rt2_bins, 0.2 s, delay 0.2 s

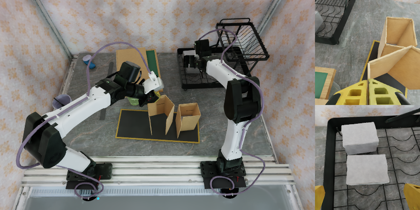R 542 -229 144, 71 -4 -70, -5 -100 1, 95. L 274 -14 218, 17 -78 -61, -98 -22 2, 2. Camera -131 -2 854, 49 -1 -87, -2 -100 0

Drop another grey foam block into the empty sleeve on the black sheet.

0 128 127 127 128 128 127 0 129 127 124 128 128 129 255
